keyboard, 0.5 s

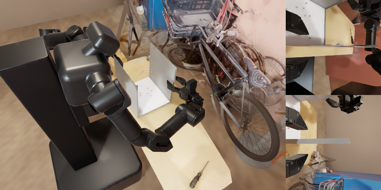R 187 905 868, -48 18 86, 87 0 49, 62. L -171 909 946, 41 58 -70, -87 0 -50, 62. Camera 1114, 0 77 64, 100 0 0

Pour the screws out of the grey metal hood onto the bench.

R> a4 f1 w6 x4 L> d3 f6 s6 x5
